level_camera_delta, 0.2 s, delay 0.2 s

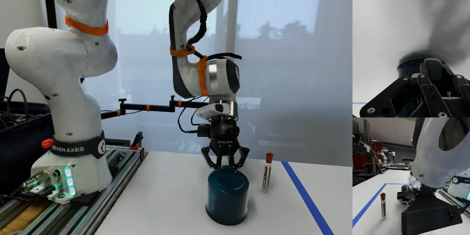R 139 335 541, -2 81 -59, 100 -3 -7, 26. Camera 385, 0 28 96, 100 -1 0

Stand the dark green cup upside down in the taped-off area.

R492509500501502503474
